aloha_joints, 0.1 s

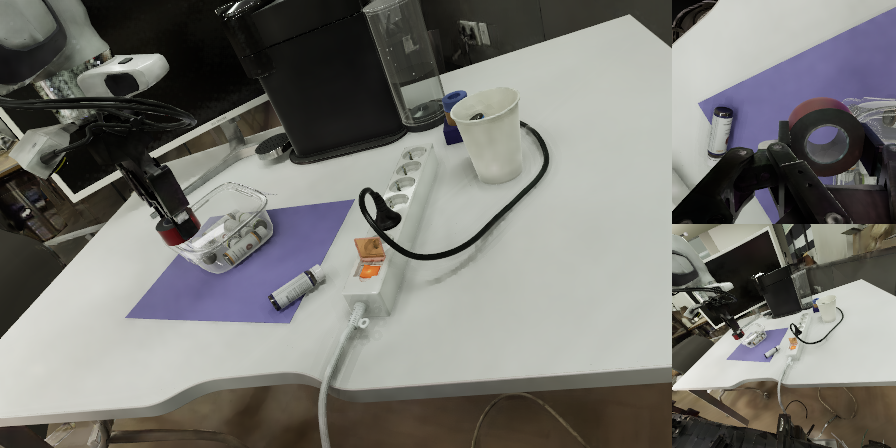R joints -21 8 21 -146 -2 152 36, 452 1 137, -2 2 -100, 57 82 1, 52. Camera 35 -421 374, 76 39 -52, 21 -90 -38
[-0.372, 0.138, 0.359, -2.547, -0.038, 2.657, 0.623, 0.59]

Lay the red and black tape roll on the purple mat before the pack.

[-0.294, 0.126, 0.367, -2.563, -0.080, 2.679, 0.870, 0.14]
